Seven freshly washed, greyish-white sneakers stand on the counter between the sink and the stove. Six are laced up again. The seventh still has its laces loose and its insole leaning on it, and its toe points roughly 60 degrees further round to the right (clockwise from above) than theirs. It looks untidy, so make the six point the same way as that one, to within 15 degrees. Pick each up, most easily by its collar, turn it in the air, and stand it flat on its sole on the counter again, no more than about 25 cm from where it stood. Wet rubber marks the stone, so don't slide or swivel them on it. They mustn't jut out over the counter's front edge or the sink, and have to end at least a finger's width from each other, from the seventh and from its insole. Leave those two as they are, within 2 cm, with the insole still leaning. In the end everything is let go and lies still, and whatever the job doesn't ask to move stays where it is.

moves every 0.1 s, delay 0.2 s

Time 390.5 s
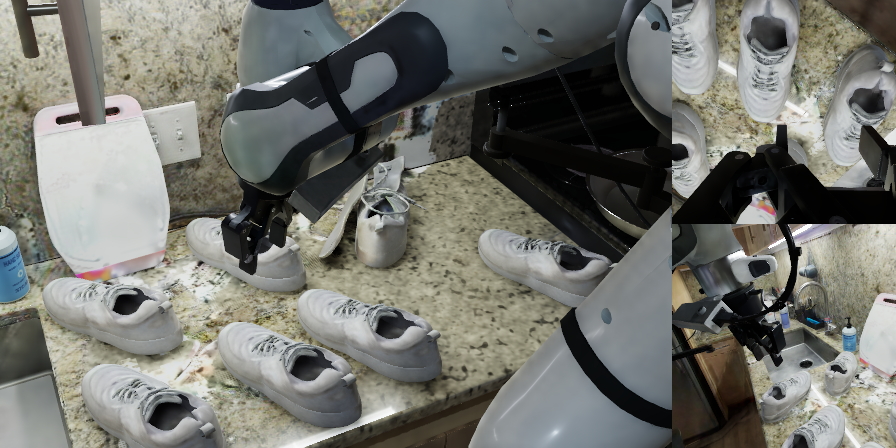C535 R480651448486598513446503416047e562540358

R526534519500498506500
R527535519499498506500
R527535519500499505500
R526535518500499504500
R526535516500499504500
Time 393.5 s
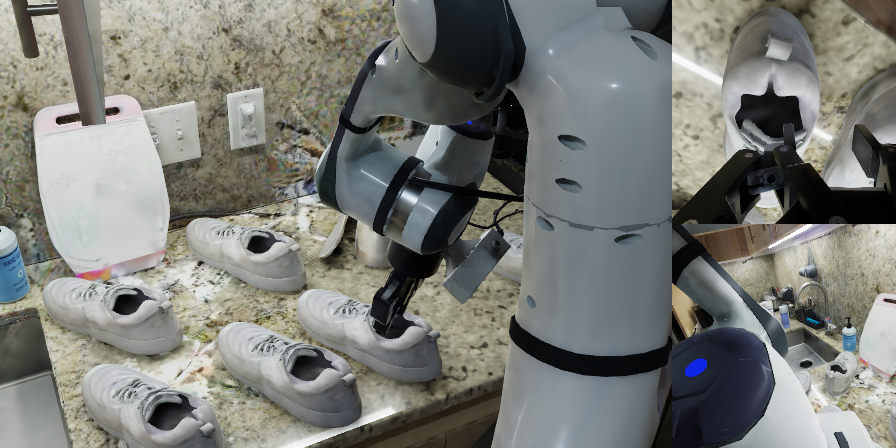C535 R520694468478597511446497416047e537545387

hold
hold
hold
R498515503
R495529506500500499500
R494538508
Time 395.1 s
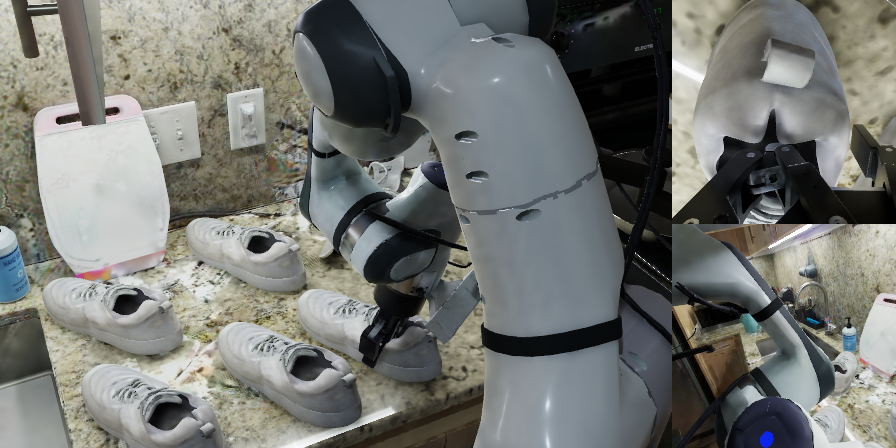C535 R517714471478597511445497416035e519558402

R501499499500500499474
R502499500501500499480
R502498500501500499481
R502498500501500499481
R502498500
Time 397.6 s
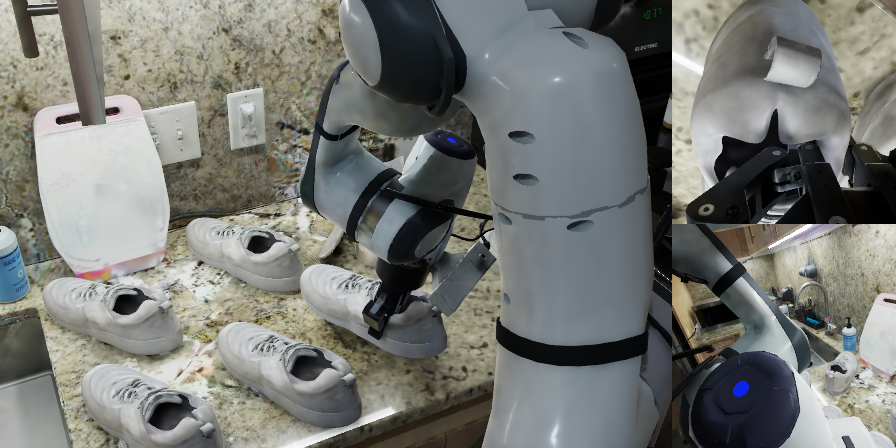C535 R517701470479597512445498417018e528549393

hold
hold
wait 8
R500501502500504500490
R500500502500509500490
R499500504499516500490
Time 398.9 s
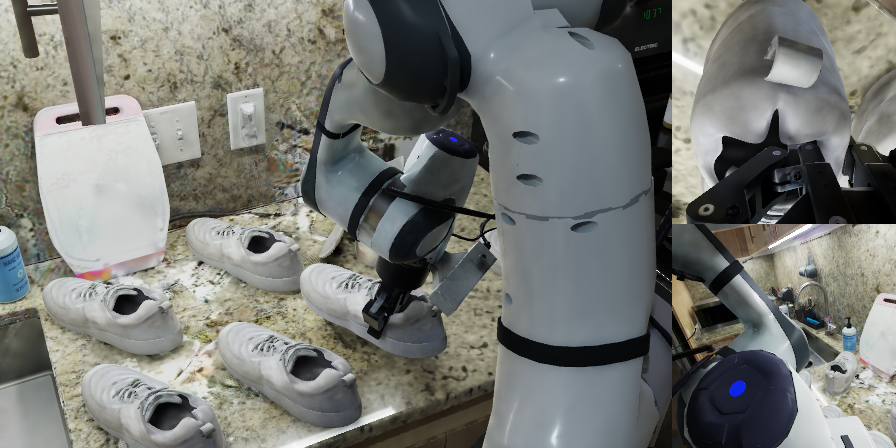C535 R517701470478597511444497417018e528549392

R499500506500521500490
R499500508501525499490
R499501510501526499490
R499502511501527499490
R500503513501528498490
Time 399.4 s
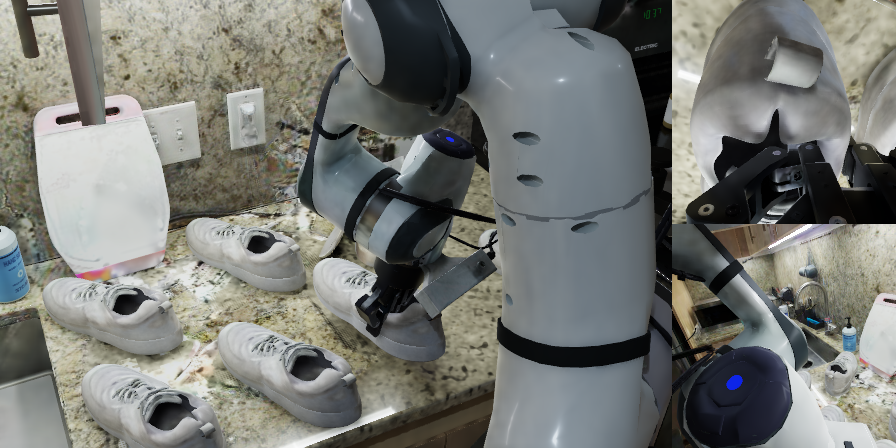C535 R516700471479597514427494432018e528549392

R501503515502528498490
R501503517502528498490
R502504518502528498490
R503504520502528498490
R505504521502528498490
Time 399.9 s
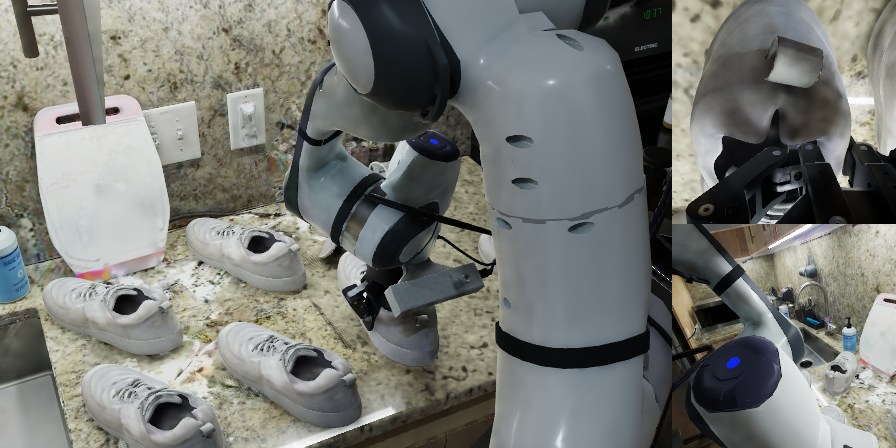C535 R515700473484597519409493460018e524550392

R506503522502528498490
R506505523502528497490
R507507524502527497490
R506517521502520497490
R506524518502513496490
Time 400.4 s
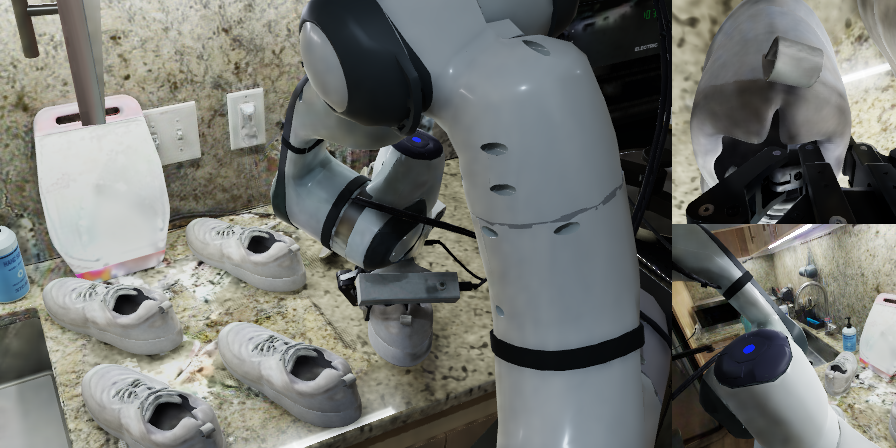C535 R515701479490597522401491494018e519553393

R506528515502509496490
R506528513502507497490
R505523512502505497490
R505519511503503497490
R505516510503501498490
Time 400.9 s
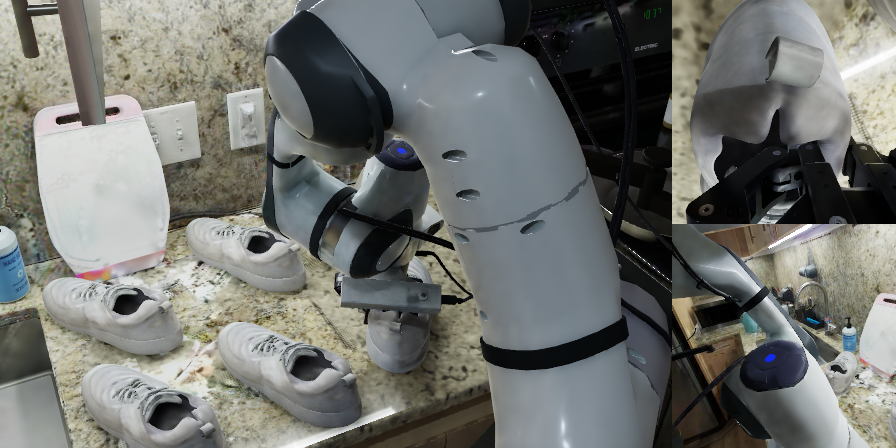C535 R516707482494597523401492507018e512559397

R504515508503500498490
R504515507
R505512506
R505510505
R505509504
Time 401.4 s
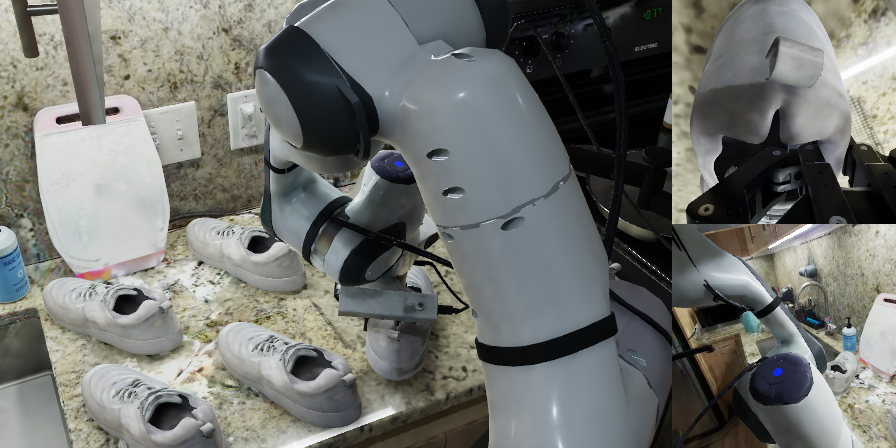C535 R516711483494597524401492507018e510562400

R504508502502500498526
R505507500502500498526
R505506501502500498526
R504506500501500498519
R504507500501500498510
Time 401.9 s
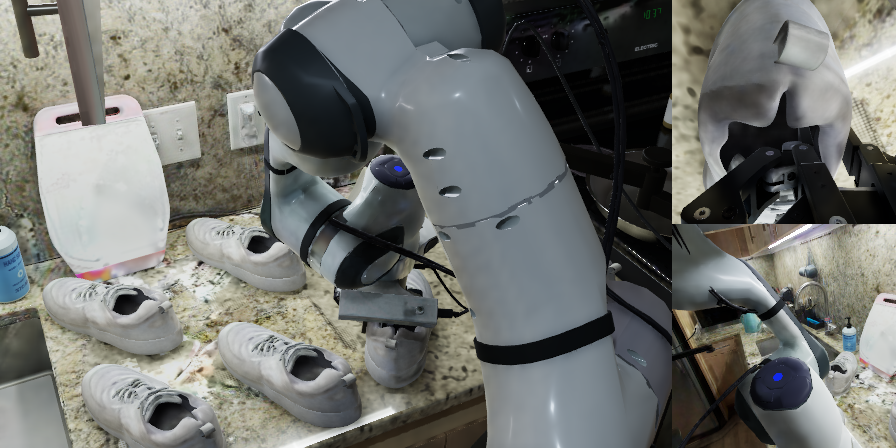C535 R516712483495597525401493507035e510563401

R504507499
R504507499
R504507499
R504507499
R503506500
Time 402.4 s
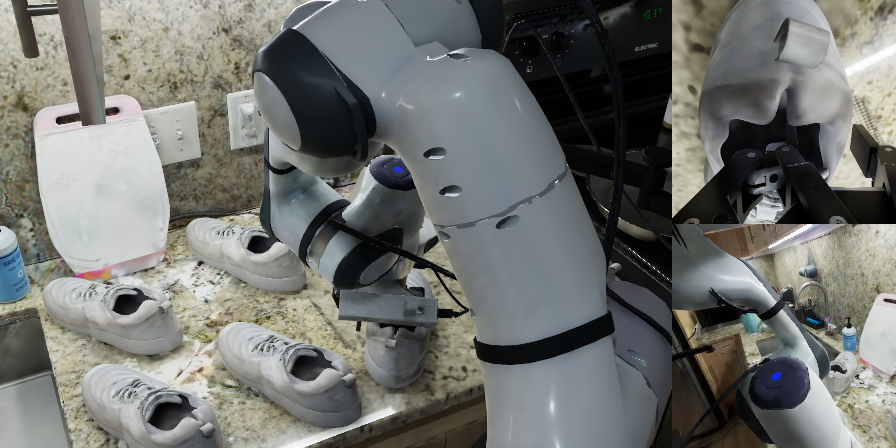C535 R516712483495597525401493507045e510563401

R502504501
R501502501
hold
hold
hold
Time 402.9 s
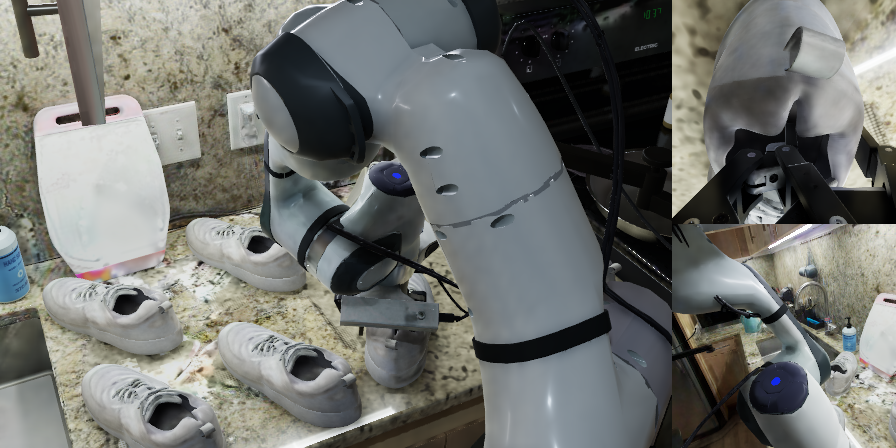C535 R517714483496597525400494507045e509564402

hold
R497498497
R494496495
R494485490
R495475484
R495459479499499501500
R496446474498498501500
R490447468496491501500
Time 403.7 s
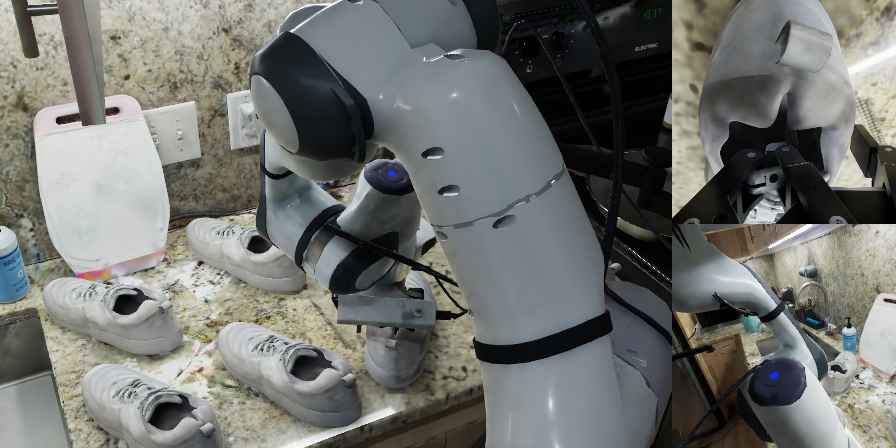C535 R516711483498596527400496506045e511561399

R483454461494485502500
R477470456491481503500
R477484454489479502500
R477494455488478501500
R478499458489477499500
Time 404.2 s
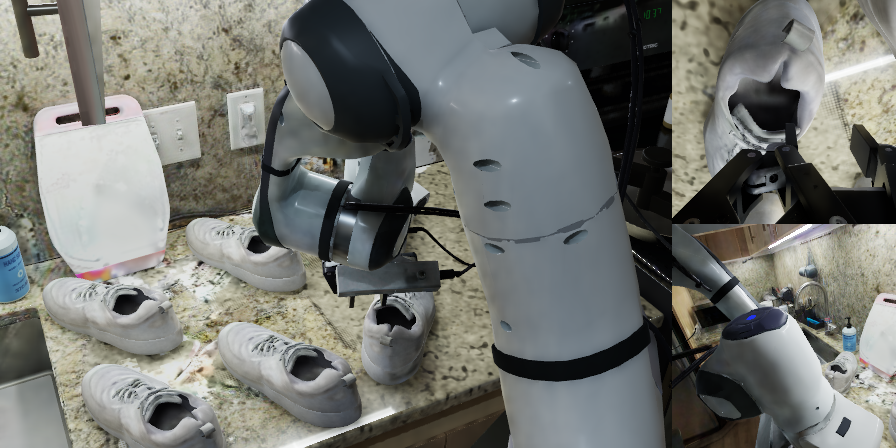C535 R511695478495597524401499486045e517551387

R477500460489476498500
R478500460489475498500
R478499461488475497500
R479498461488475497500
R478497461488475497500
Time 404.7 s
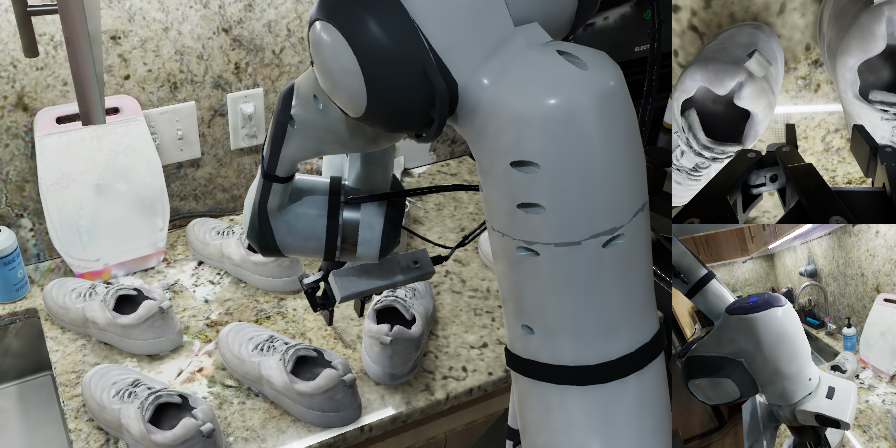C535 R502695468494599512410500457045e522548383

R477496463488475496500
R478496465489478496500
R481497469491481497500
R485498473492484497500
R490498477493488497500
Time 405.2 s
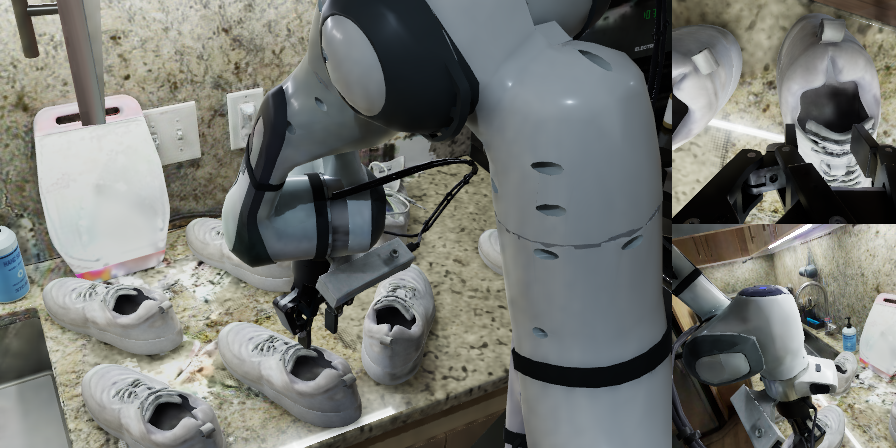C535 R493694458497600500426498433045e523547381

R493498480494491498500
R494498482495493498500
R495498482495493498500
R495498482495494498500
R495498482495494498500
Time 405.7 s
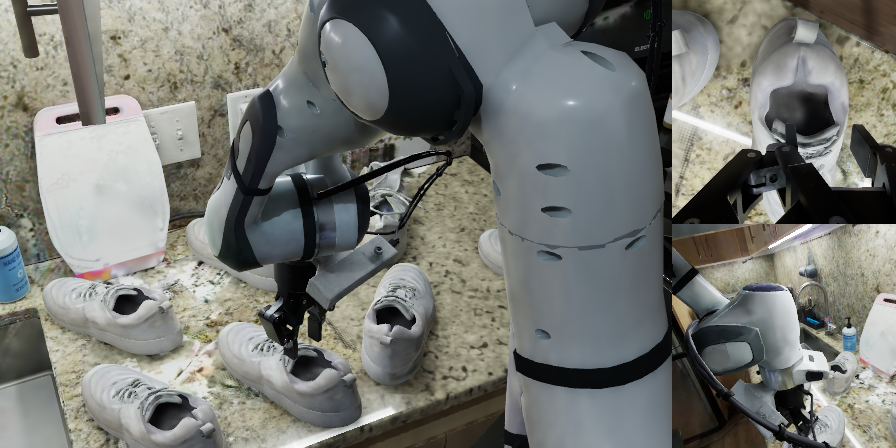C535 R489695453499600497434497425045e523547380

R495498482495495498500
R497498484495496498500
R499498486496497498500
R501498488497498498500
R503498489497498498500
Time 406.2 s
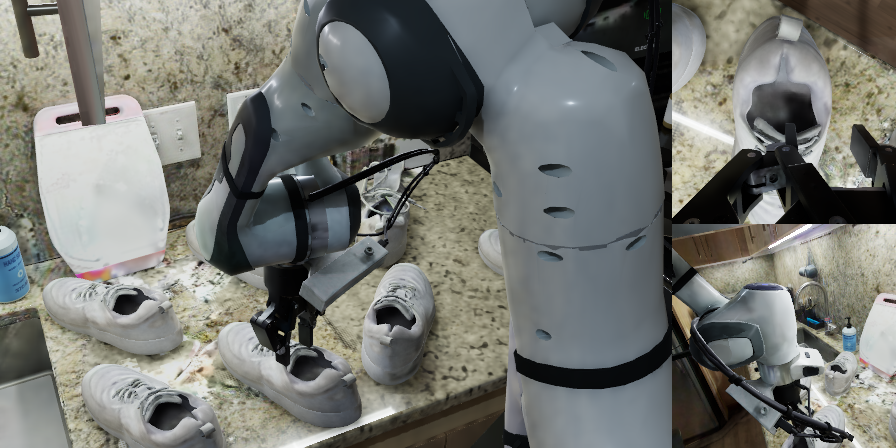C535 R486695451499600495438495422045e522547379

R503498489497499498500
R503498490497499498500
R502498491497500499500
R502497494
R502498496
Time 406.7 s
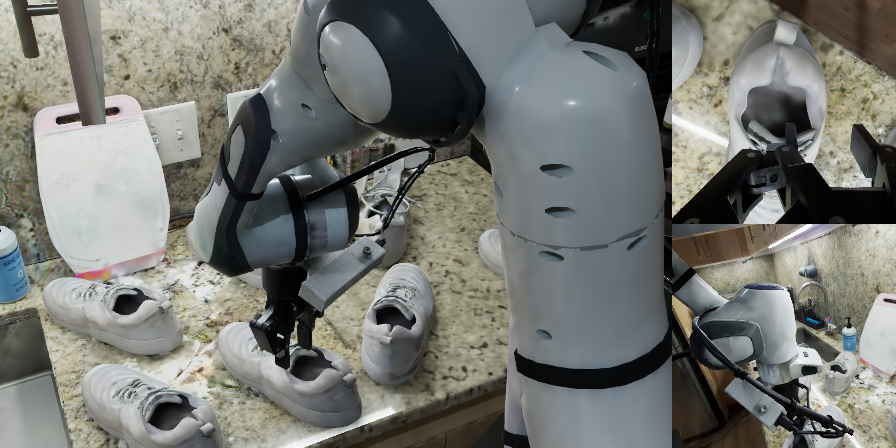C535 R486695449501600493440495420045e523547379

R502499498
hold
hold
R501501499
hold
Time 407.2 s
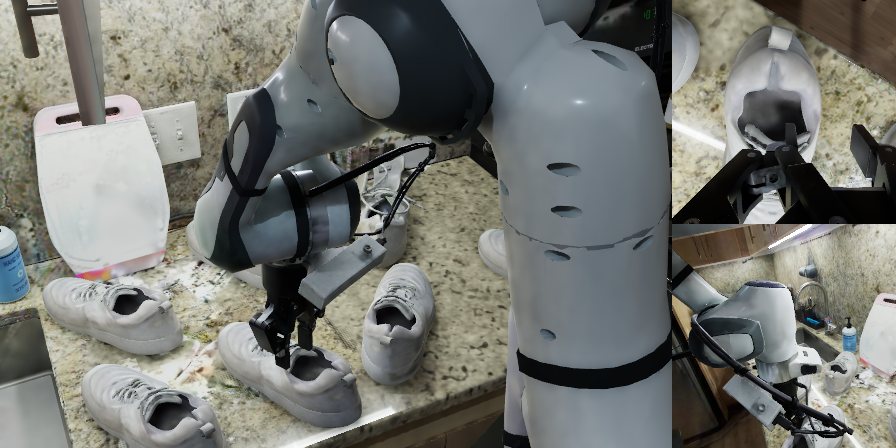C535 R486694448501600492439494421045e524546379

hold
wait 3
R499515502
R499530503
R499539504502499500500
R502549507502499498500
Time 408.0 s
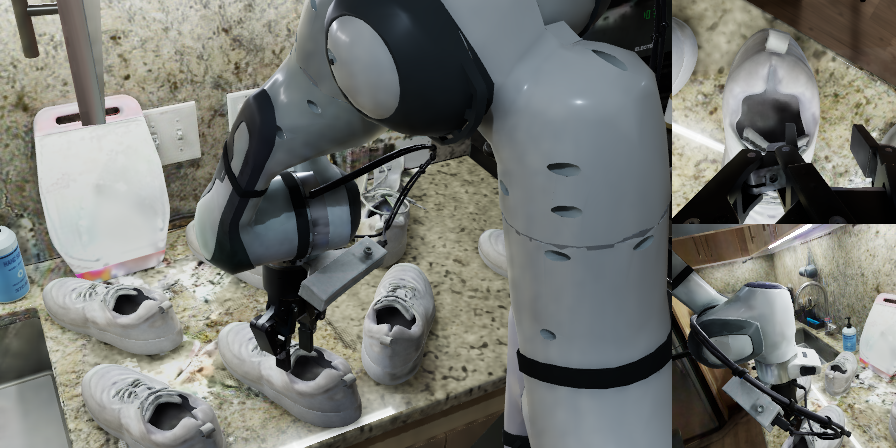C535 R486695447500600491438492422045e521547380

R504554507502499497500
R503548507502499498500
R502540508
R501529508
R500520507
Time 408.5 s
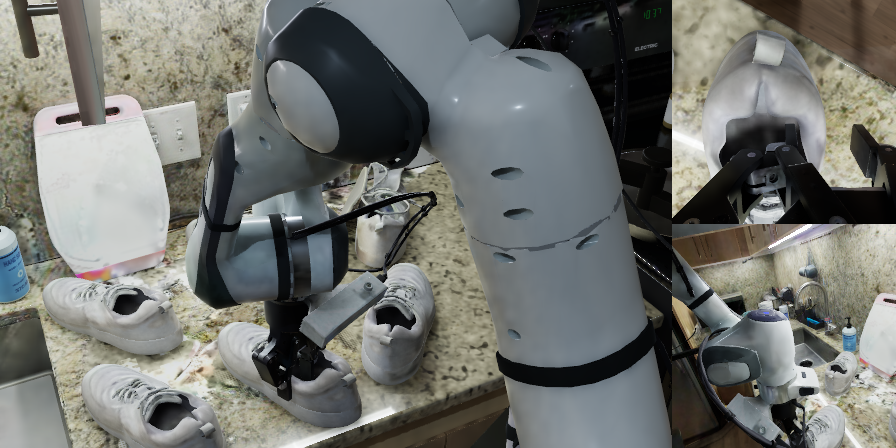C535 R487709446501600492438494422045e512553382

R499514507500498500460
R498511506500499501460
R498510506500499501460
R498510506500499501467
R497510504500499500477
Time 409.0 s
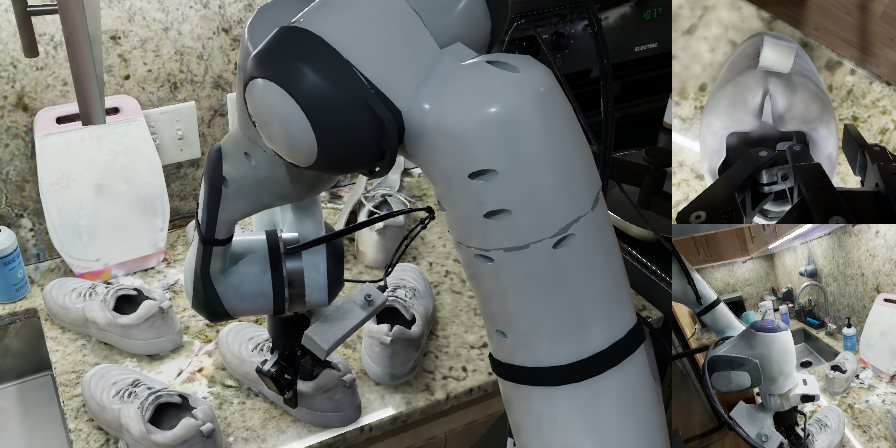C535 R488712447502600493438495422023e509555384

R498510505500499500479
R498510505500499500479
R498509505501499500480
R498508505
R498508505
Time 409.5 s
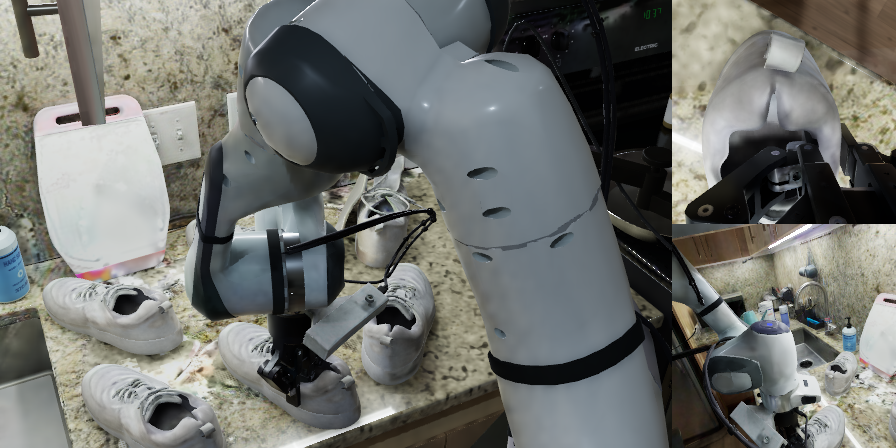C535 R487712446501600492439494421020e509555385

R498508505
R498508505
R499500504
R500493502
R500481502
R500470502
R499465500
R498464495
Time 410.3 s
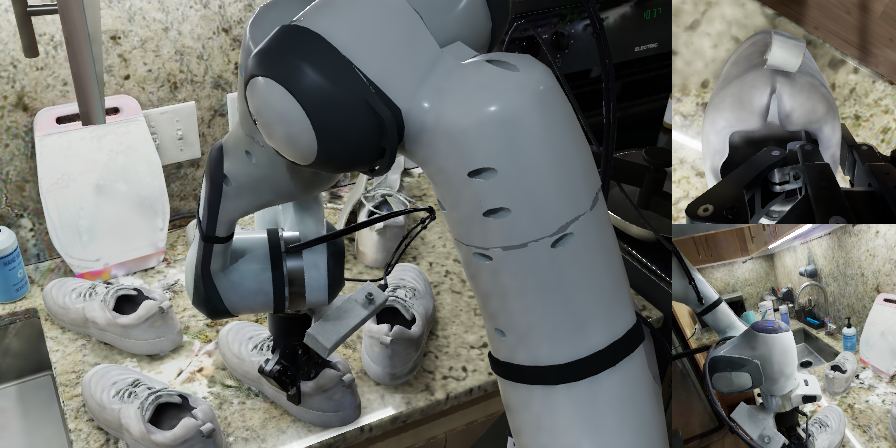C535 R488710448502600494440496420019e510554384

R499472492
R501481490498502501490
R502489489
R502492490
R501494492
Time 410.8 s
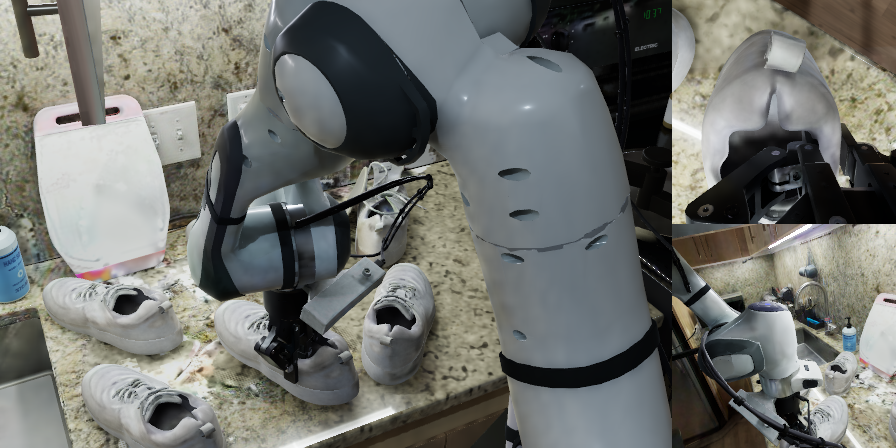C535 R487703449502600494440496420019e515551381

R501493493
R500493494
R500495496
R500496497
hold
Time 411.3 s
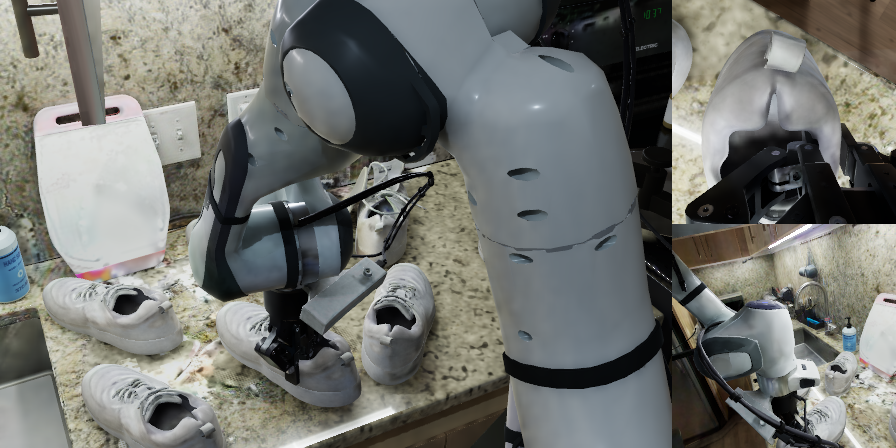C535 R487702447502600493439496421019e516550381

hold
hold
R500502502
R500502502
R500502502
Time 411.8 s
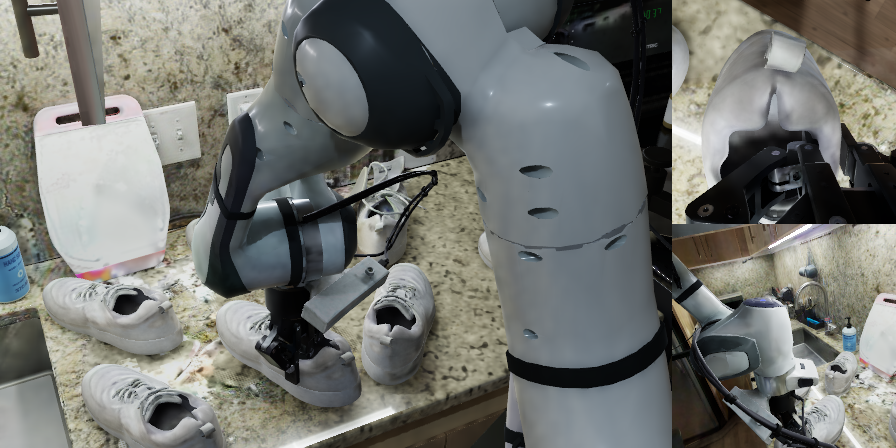C535 R487701447501600493439495421019e518549380

R500502502
R500502502
R500502502
R500502502
R498501502500505500490
R495500502500510500490
R492500505500518500490
R488500507500523501490
R485500510500526501490
R484501511500528501490
R484502513500528500490
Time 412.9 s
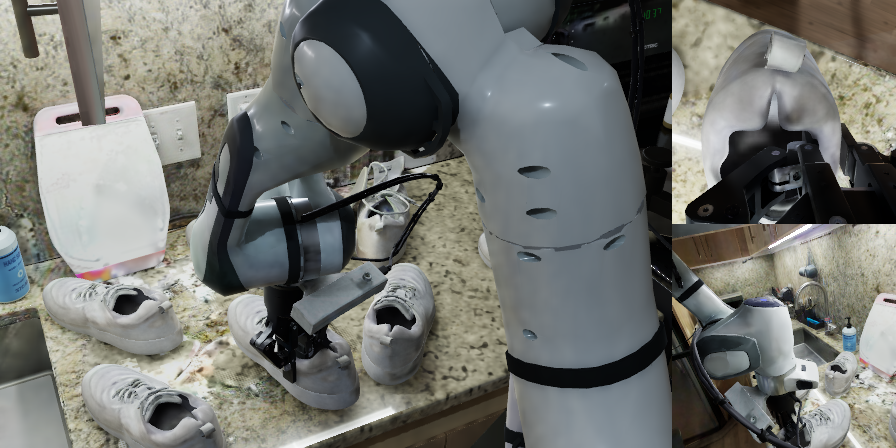C535 R486701448499600493424495435019e517549380

R484502514500528500490
R485502515500529500490
R485502516500529500490
R486502518500529500490
R487502519500529500490
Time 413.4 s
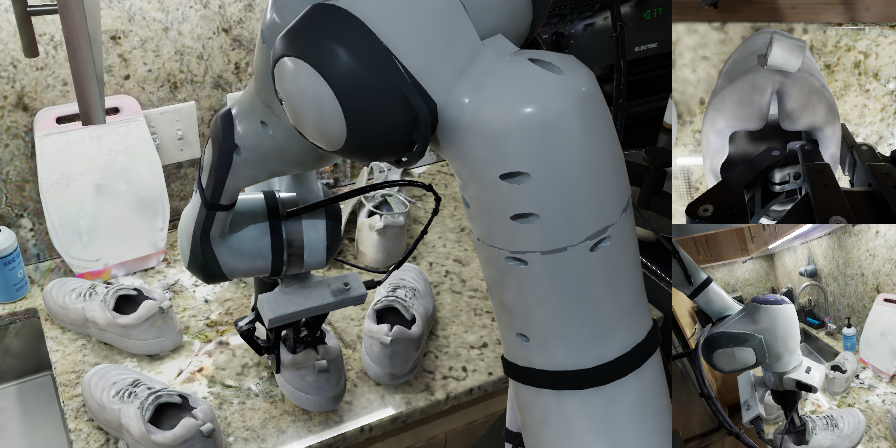C535 R481701452496600494406494466019e513551380

R488503521500529500490
R489504523500529500490
R491513521500523500490
R493520519500518500490
R495524516499513500490
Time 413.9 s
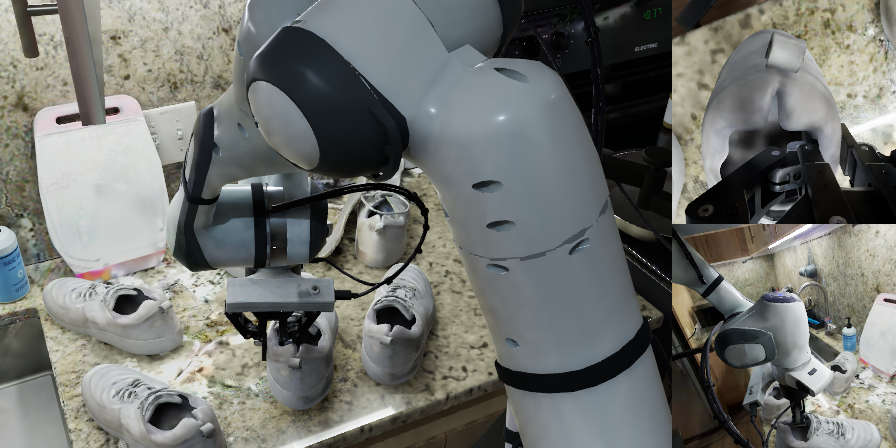C535 R477701458494600496400494500019e508555381

R496524513499509500490
R496522511499506500490
R496519508499504500490
R495516507
R495514505
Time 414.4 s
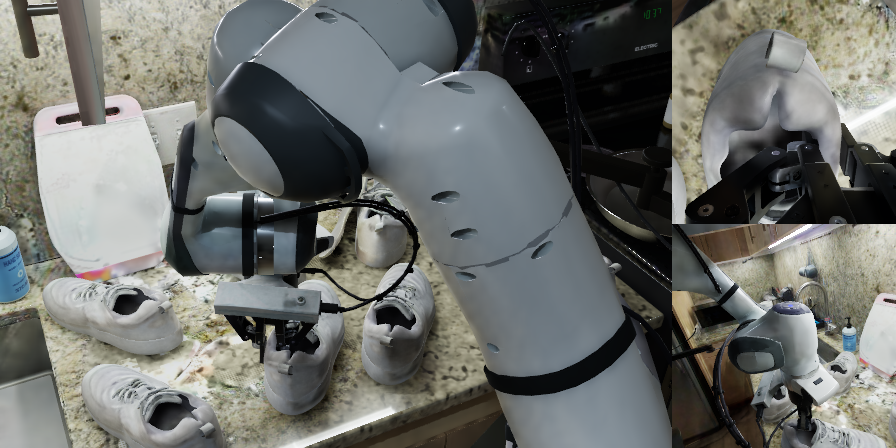C535 R477708461495600496401495511019e502560384

R496512505
R497510504
R498509503
R498507501500501502525
R499506499500500502525
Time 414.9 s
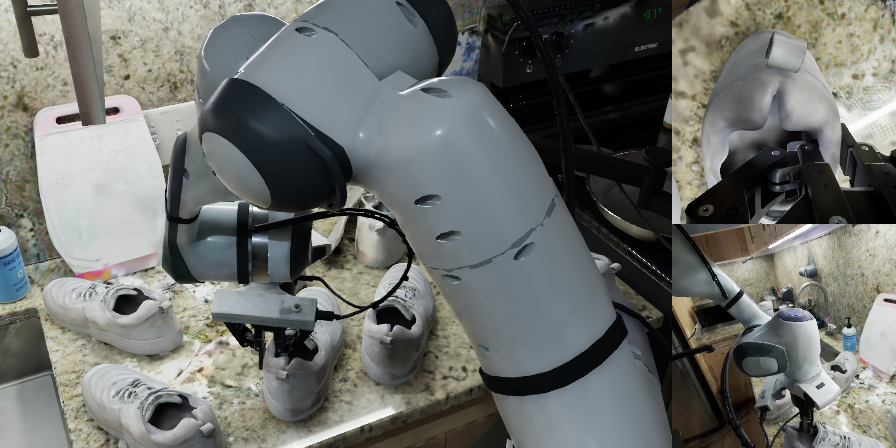C535 R476711461495600496401496512019e500562385

R499505500501500502525
R499505500501500502518
R499505500500500502509
R500505500
R500505500
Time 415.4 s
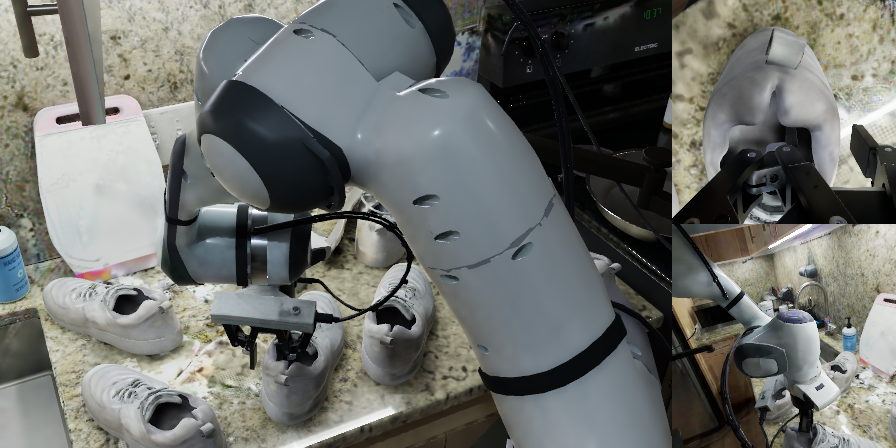C535 R476711461495600496401496513045e499563385

R500505500
R501504500
R501503501
R501502501
hold
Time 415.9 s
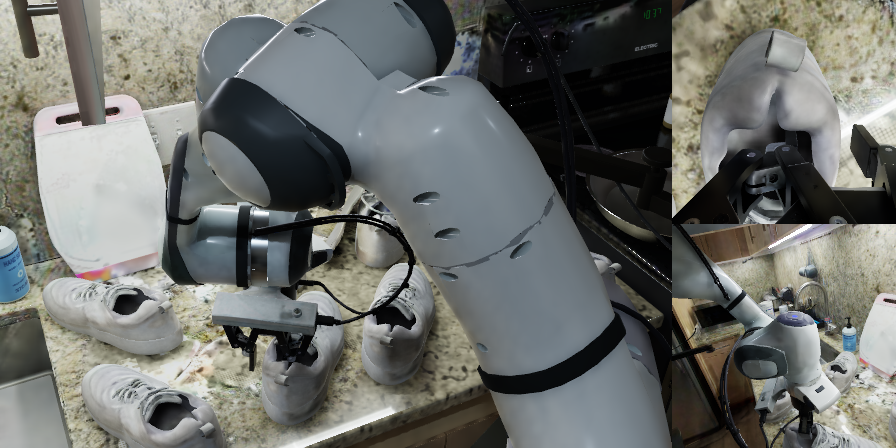C535 R476712461493600495401494513045e500563386

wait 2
R502487498
R504472496
R505451493502497500500
R504433487502495500500
R502433471503489502500
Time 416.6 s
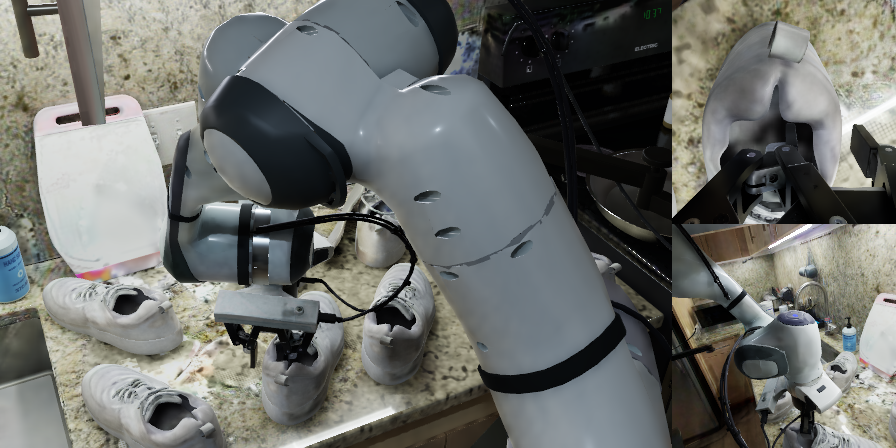C535 R477709463494600498401495510045e503560384

R499441457504484503500
R498457447504481504500
R497470443504479505500
R494481443502477505500
R492487445501477506500
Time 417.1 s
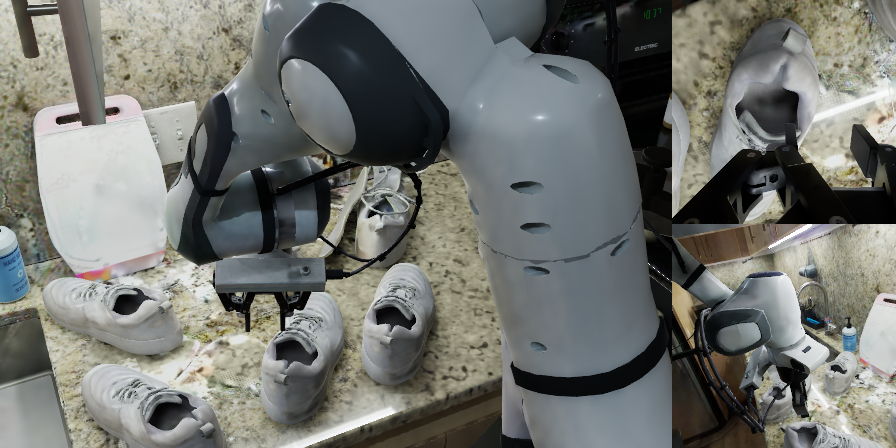C535 R475688457495600507401495488045e519548377

R488491450500477506500
R484493454500476507500
R480496459499476506500
R477499462499475506500
R474502466499475504500
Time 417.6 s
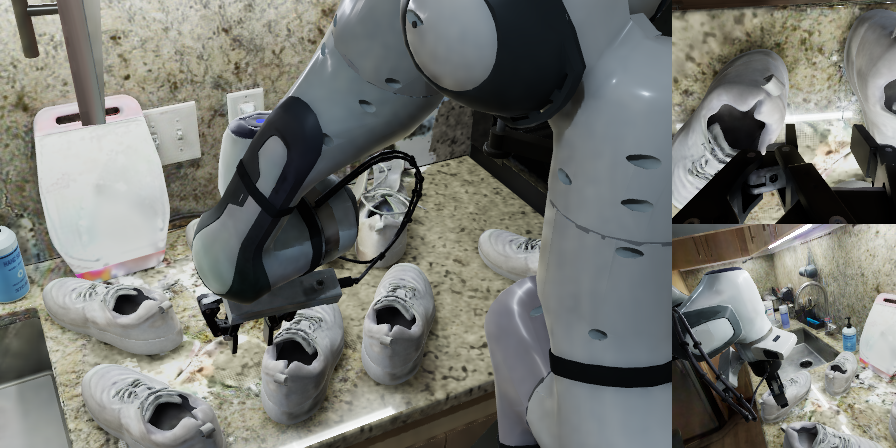C535 R470685443487599508410492458045e535542377

R472506469500476504500
R468511472501476502500
R465515476503476500500
R473514485504482498500
R473516490507486496500
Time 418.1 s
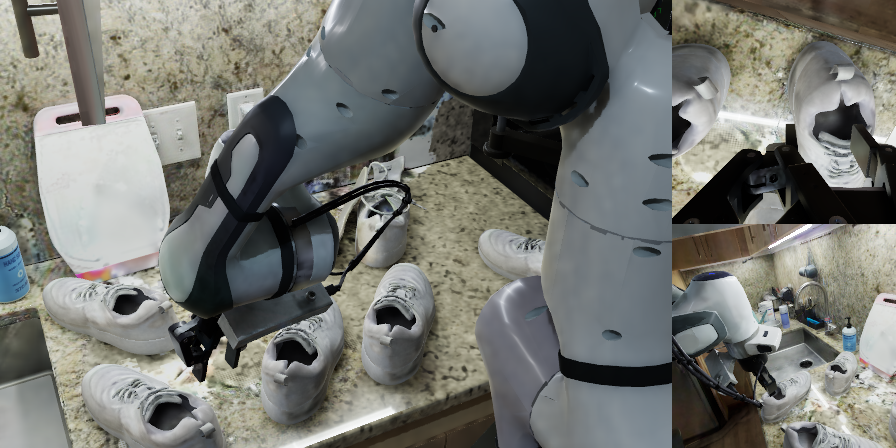C535 R459686431478598502427485433045e532543374

R476516493507489495500
R477515494507490496500
R479514495506491496500
R483512498505493497500
R486510500505495497500
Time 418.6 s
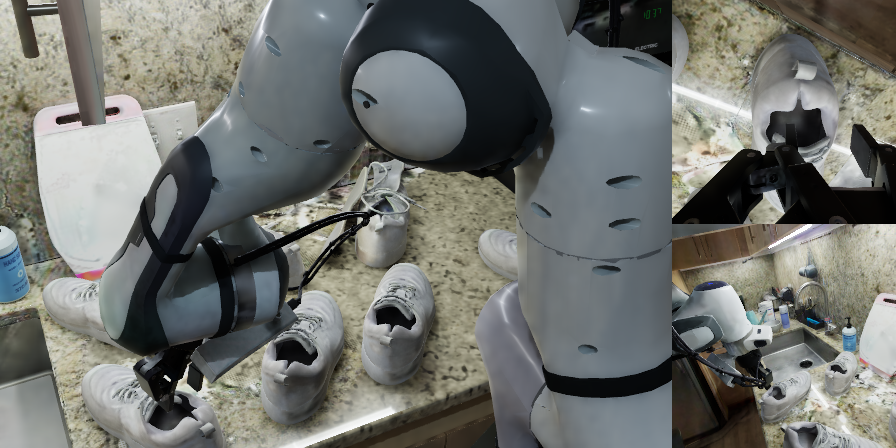C535 R449690426481598506439492421045e520546368

R489507501505497497500
R490506501504498497500
R491505499504498497500
R490505498504498497500
R490505497505498497500
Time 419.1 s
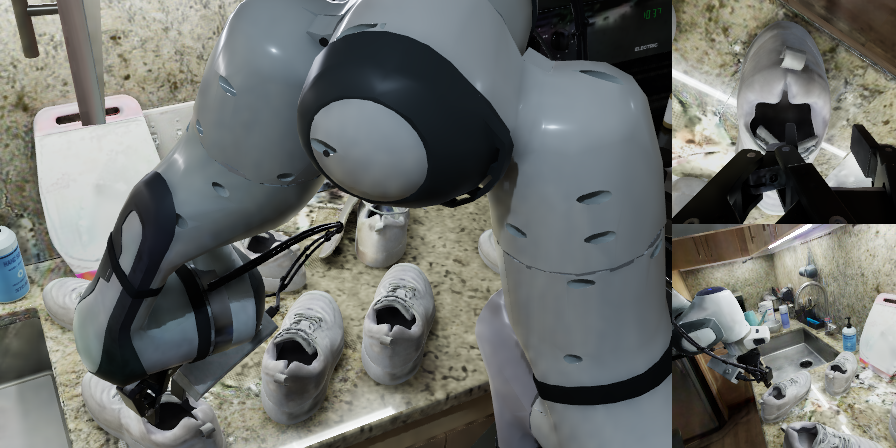C535 R445693425483598510443498418045e514549364

R491504497504499497500
R494503498503500497500
R496502499503501498500
R498500501
hold
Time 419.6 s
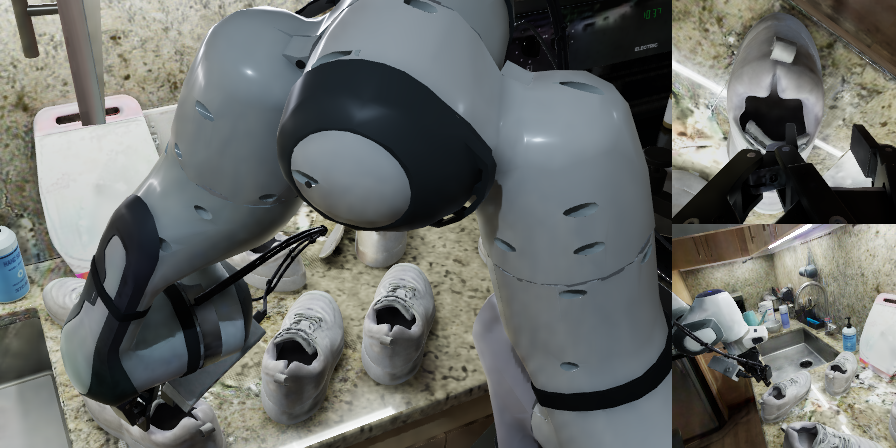C535 R442695424484598512445502417045e511550362

hold
hold
hold
hold
hold
